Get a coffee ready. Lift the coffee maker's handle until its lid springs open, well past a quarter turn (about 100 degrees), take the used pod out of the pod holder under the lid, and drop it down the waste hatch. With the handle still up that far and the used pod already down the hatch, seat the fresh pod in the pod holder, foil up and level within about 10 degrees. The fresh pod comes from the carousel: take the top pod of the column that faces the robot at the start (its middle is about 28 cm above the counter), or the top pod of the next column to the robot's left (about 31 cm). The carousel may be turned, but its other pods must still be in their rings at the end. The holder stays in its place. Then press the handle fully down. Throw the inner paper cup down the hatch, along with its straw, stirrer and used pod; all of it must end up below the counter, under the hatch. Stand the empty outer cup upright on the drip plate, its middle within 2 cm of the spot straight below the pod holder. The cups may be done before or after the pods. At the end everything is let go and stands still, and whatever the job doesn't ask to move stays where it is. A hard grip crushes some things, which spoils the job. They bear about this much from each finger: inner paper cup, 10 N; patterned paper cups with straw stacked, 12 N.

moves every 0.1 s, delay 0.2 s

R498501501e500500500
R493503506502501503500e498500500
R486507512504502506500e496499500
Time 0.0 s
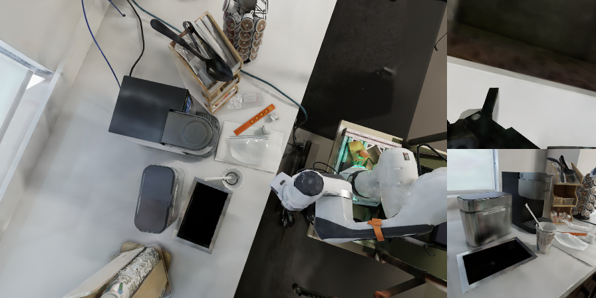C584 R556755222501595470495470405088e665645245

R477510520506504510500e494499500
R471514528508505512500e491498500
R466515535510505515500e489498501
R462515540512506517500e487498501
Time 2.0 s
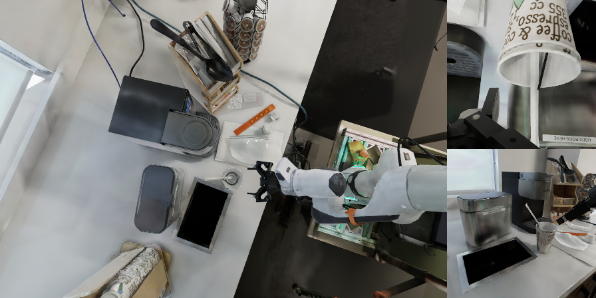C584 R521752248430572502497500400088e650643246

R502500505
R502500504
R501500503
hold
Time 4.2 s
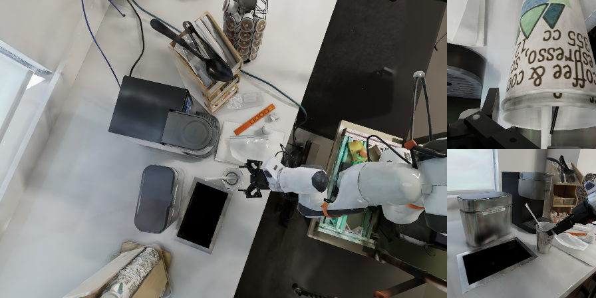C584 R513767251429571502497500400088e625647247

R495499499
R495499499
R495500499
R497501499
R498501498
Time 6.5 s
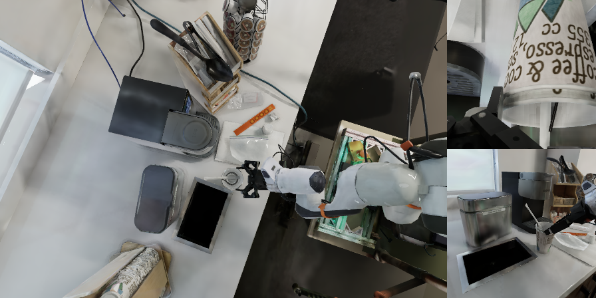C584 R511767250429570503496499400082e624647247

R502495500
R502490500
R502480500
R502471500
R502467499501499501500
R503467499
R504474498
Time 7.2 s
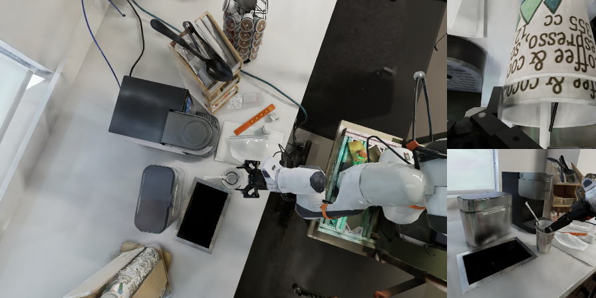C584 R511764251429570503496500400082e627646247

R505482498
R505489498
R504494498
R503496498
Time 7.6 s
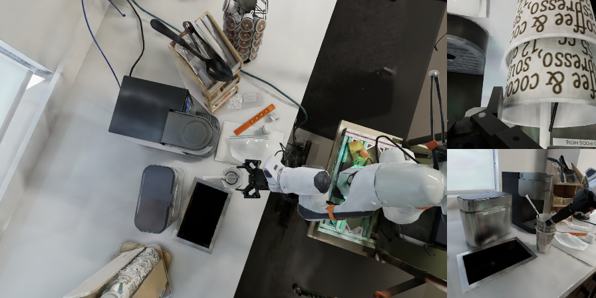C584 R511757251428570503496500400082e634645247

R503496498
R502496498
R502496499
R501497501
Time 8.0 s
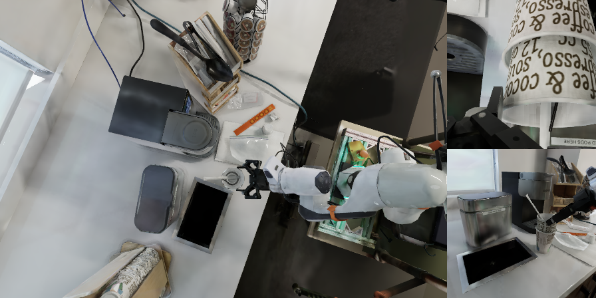C584 R511756250428570503496500400082e635644247

R501499502
R500500502
R500501502
R499501502
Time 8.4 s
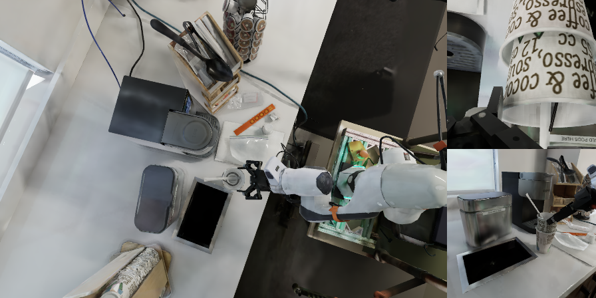C584 R512755250428570503497500400082e637644246

R499501502
R499501502
hold
hold
hold
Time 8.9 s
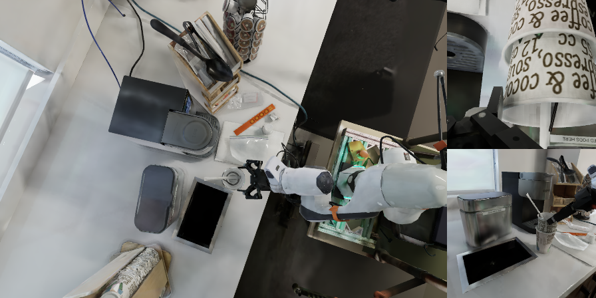C584 R512755250428570503496500400082e637644246

hold
R499490499500500502500
R499479500
R500459500500500504500
R501442500500500506500
R502429499500500507500
R503424498500500507500
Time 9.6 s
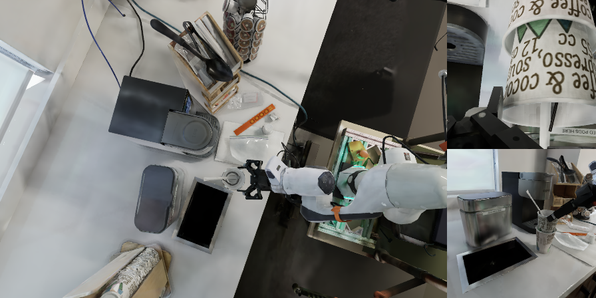C584 R511751250427568503497500400082e641644246

R489444478499497505500
R475466458499494504500
R459489440499491503500
R447505430498490502500
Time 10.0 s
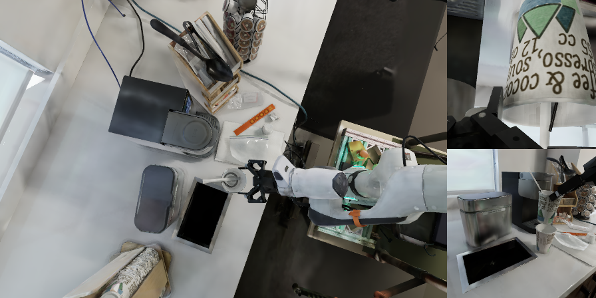C584 R510731248423563502498501400082e654643245

R439515428497490501500
R434518429497491502500
R435529436497491503500
R438539442498492503500
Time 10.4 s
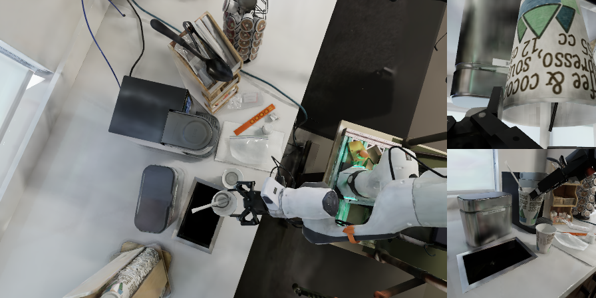C584 R501731227423563493510502401082e645644242

R450555459499494503500
R460567473500496502500
R472571485500498502500
R480568492500499502500
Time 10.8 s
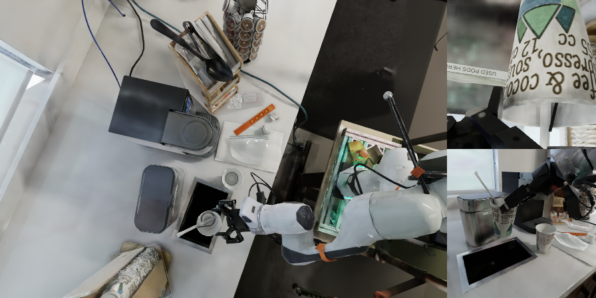C584 R488741211423563486519501402082e624647240

R485555494
R487543494501499503500
R488528496501499503500
R489517496501499503500
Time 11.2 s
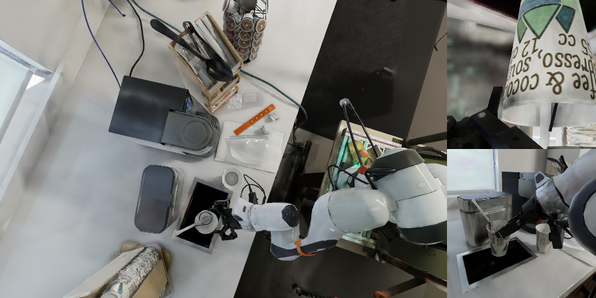C584 R485761210424564485520502402082e607655242

R490508496500499504500
R492503497500499504500
R493501498500500504500
R494501499
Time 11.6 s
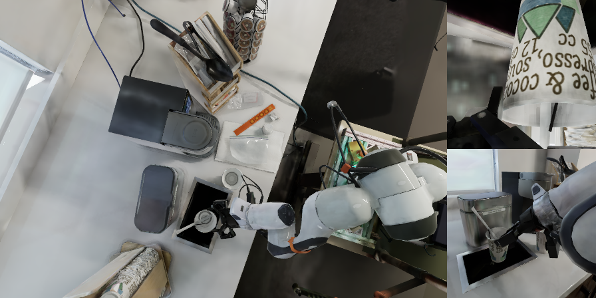C584 R484767209425564485521502402082e601658243

R494500499
R494501499
R495502498
R496502498
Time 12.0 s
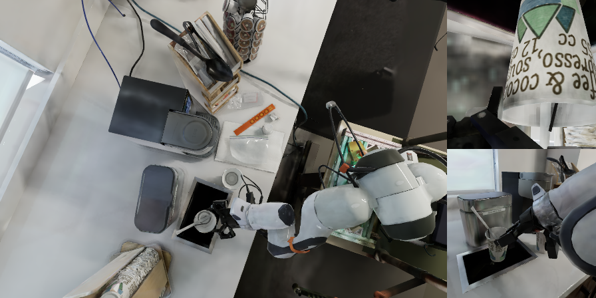C584 R483767209424563485521503402082e600659243

R498501497
R499500497
R500498498
R501498500
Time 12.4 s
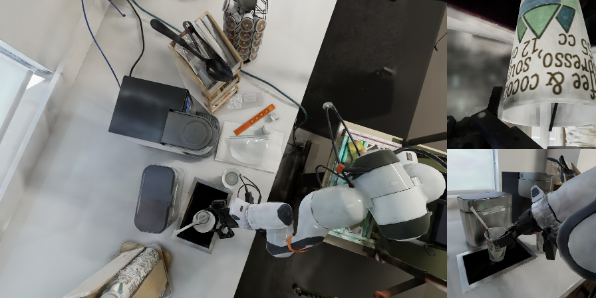C584 R482768209422561485521504402082e599660243

R501498501
R502499501
R502499501
R502499501
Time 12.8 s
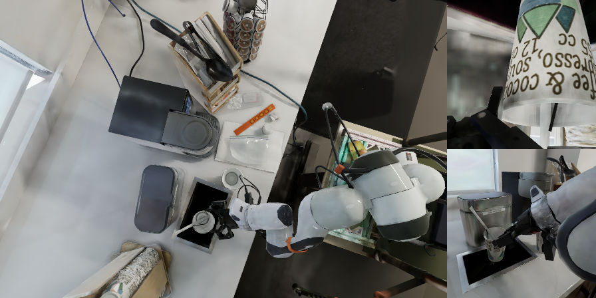C584 R481768208422561485521503402082e598660242

R502499501
R502499501
R502499501
R502499501500500499505
R502499501500500499505
R502499501500500499505
R502500501
R502502501
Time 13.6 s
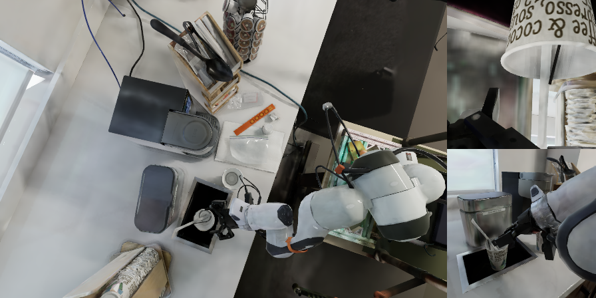C584 R481767208422561485521503402088e598660242

R503503500
R502503500
R502502500
hold
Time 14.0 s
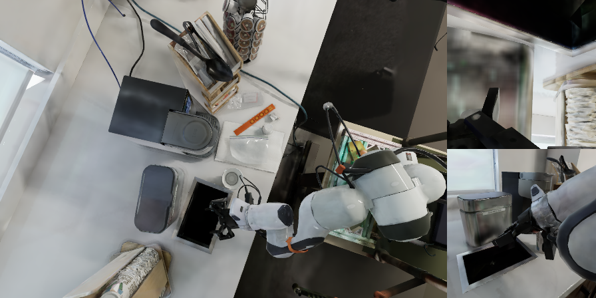C584 R482767209422561485521503402087e599660242

hold
R508492509500503499500
R516485517500506498500
R530474532499510497500
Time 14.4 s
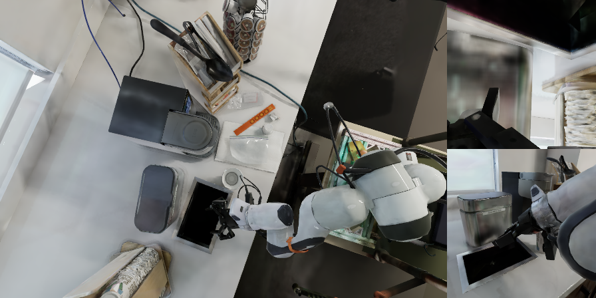C584 R482767209423562485521502402087e600659242

R543465542499513495500
R554467551499514495500
R562472556499514494500
R567485558499512494500
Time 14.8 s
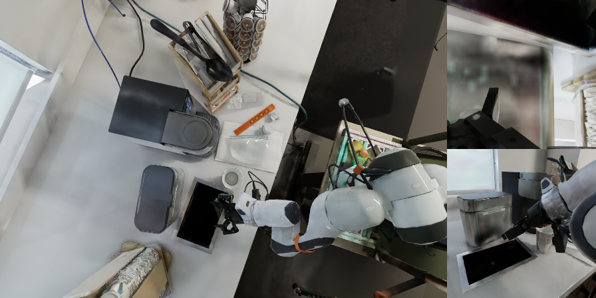C584 R488762218424564492512501401087e609654242

R568497561500510494500
R563504557500507494500
R557508552501505495500
R545506540500502496500
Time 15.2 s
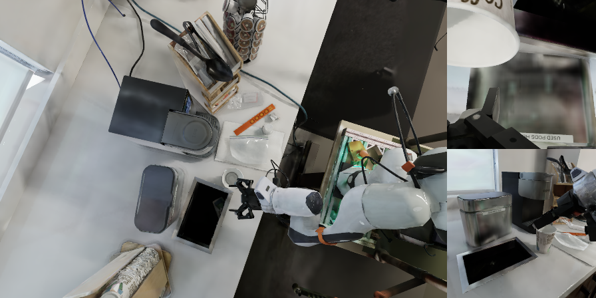C584 R505758234427568500499499400087e627646242

R535503530
R523499519
R514497510500499500500
R505496501
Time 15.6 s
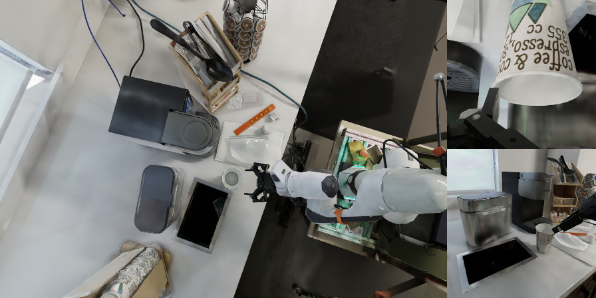C584 R520761249431572503495500400087e638644245

R499495495
R495495494
R494495494
R494495495
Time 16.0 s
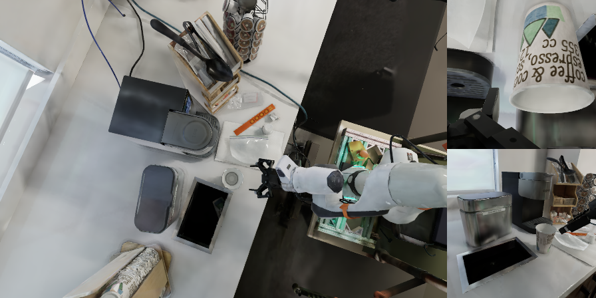C584 R524761251431573503495499400087e642643246

R494495496
R494495496
R494496498
R495497499
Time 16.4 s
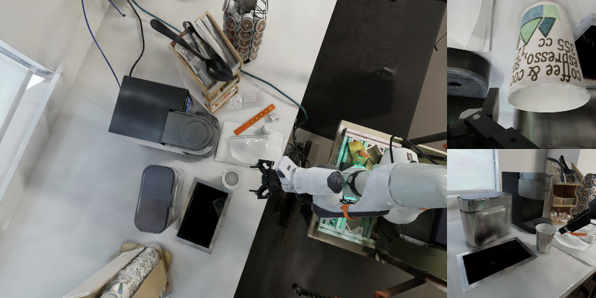C584 R524761250431573502496499400087e642643246

R496499500
R497500501
R498501501
R499502500
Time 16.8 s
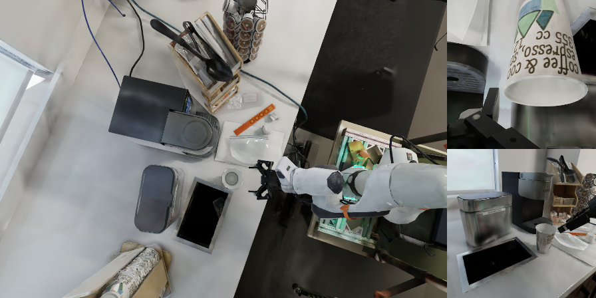C584 R523760250430572502496499400087e642643246

R499502500
R500503500
R500503500
R499502500
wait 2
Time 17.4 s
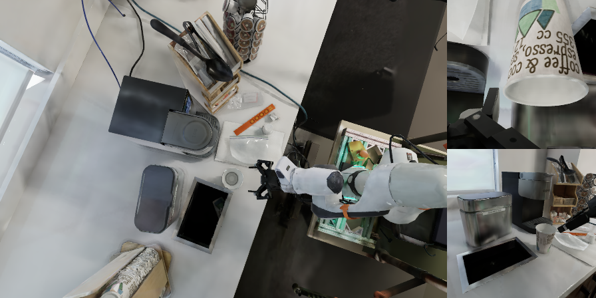C584 R522760250431572502496500400087e642643246

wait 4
R497507500
R493515500500500499500
R487528500
R480539501501500498500
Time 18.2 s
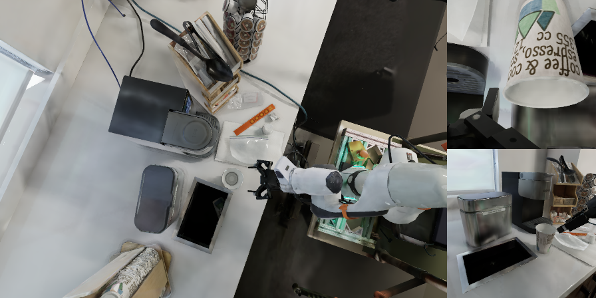C584 R522761250431572502496499400087e640644246

R475545501
R472547502
R472539502501500500500
R474531502
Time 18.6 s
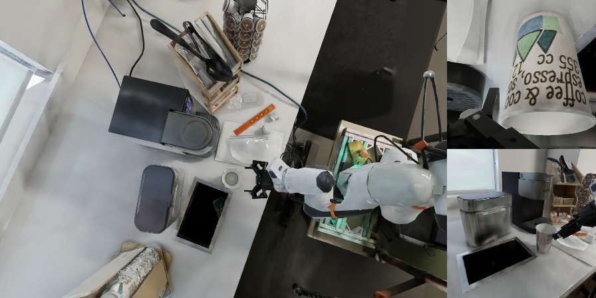C584 R519770250433574502496499400087e628646247

R478520502
R482512502
R488506502
R492502502
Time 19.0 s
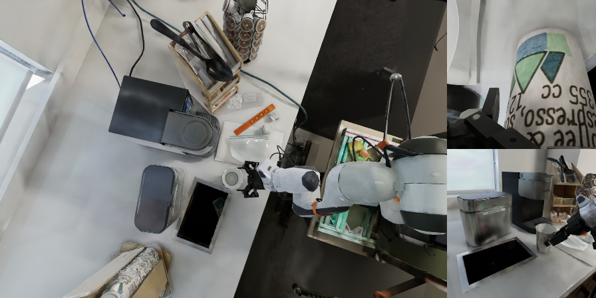C584 R512780250434575501497499400087e614651248

R496500502
R498499502
R499498502
R499498502
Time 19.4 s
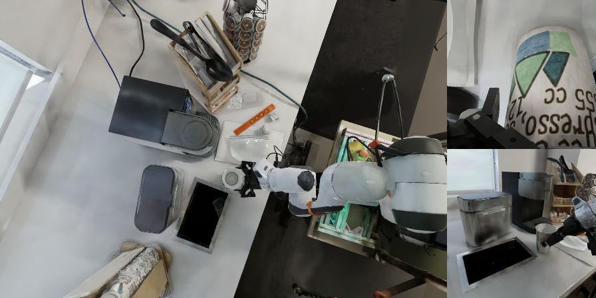C584 R510781250434575501497499400087e611652249

R499498502
hold
hold
hold
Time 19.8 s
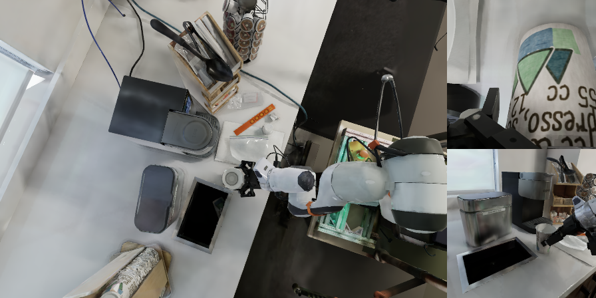C584 R509781251433575502496500400087e611653249

hold
hold
hold
R501500501500500500487
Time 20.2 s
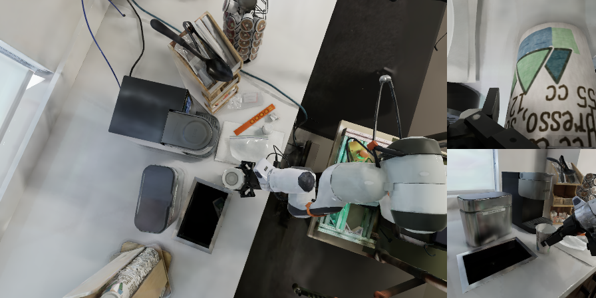C584 R509781250433574502496500400087e610653248

R501500501500500500487
R501500501500500500489
hold
hold
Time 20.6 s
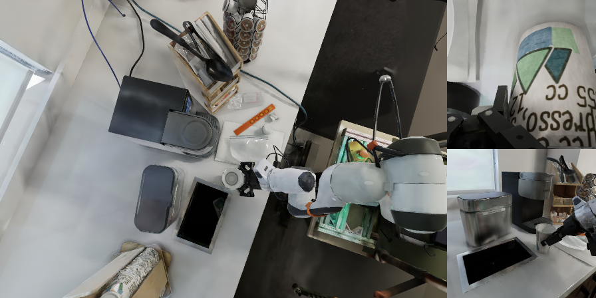C584 R509781250433574502496500400075e610653248

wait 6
R502493499
R502485499
R500471502
R499457504500501500500
R494451518500504500500
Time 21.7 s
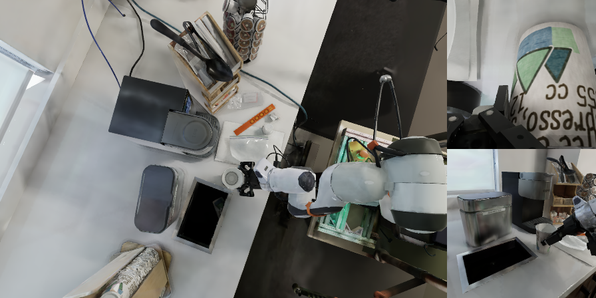C584 R509780251432574503496500400075e611652249

R490450531500506502500
R489461547500509503500
R488474559500511504500
R486489563499512504500
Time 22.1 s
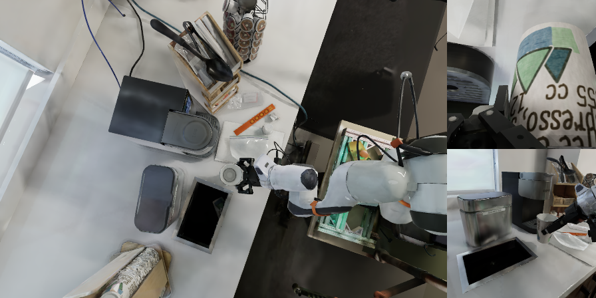C584 R506768256431572505493501400075e619649249

R483497564499511504500
R471502553499509504500
R458505542498508504500
R446507527498505504500
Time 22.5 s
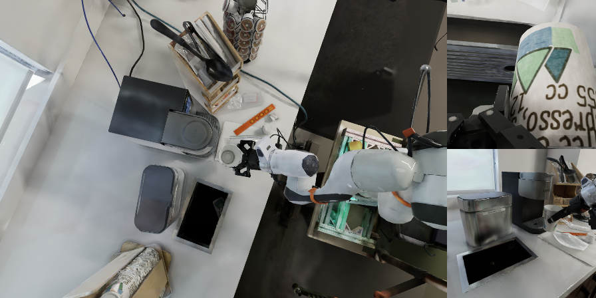C584 R505764275429569514482502402075e621648252

R439507517498503503500
R441508513498502502500
R445508511498501501500
R455508508
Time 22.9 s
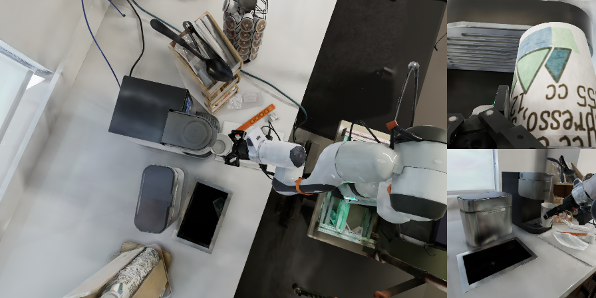C584 R494765284428567518478502402075e612653255

R463508506
R474507504
R481507502
R487505500
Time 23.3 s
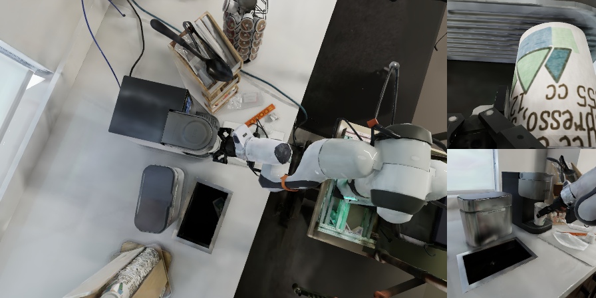C584 R483768287427566518478502402075e604657257

R490503500
R492501499
R493500499
R493499499
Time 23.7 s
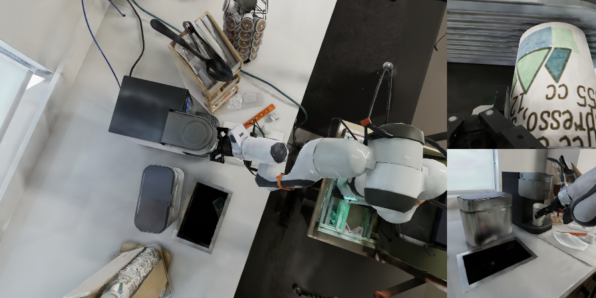C584 R481769287428567518478502402075e602659258

R493499499
R494499499
R496500500
R498501501
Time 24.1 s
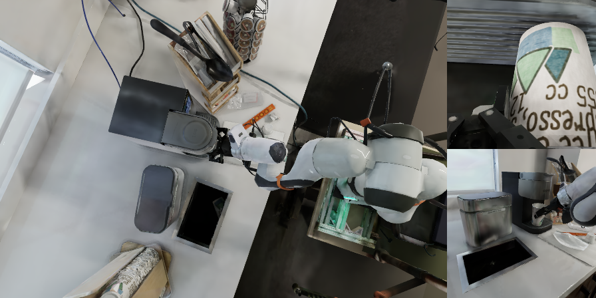C584 R480769287428567517478501403075e601659258

hold
hold
hold
R500499498
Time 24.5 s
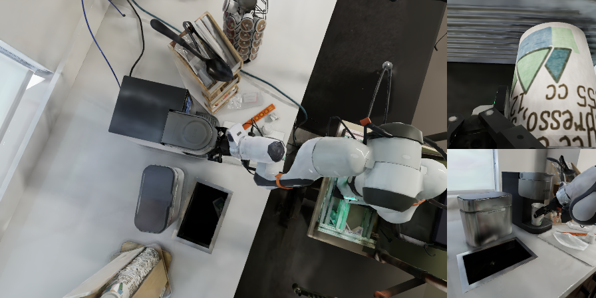C584 R479769287428567517477500403075e601660258

R500499498
R500499498
hold
hold
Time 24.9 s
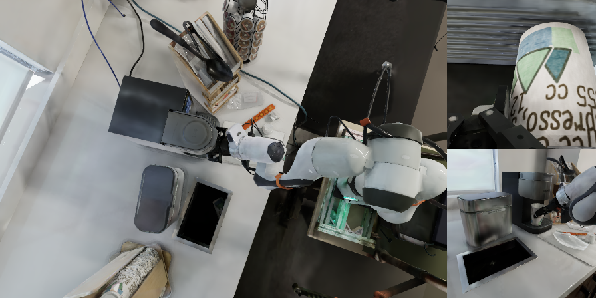C584 R479770287428567517477500403075e601660258

hold
hold
R501499501500501501513
R501499500500501501513
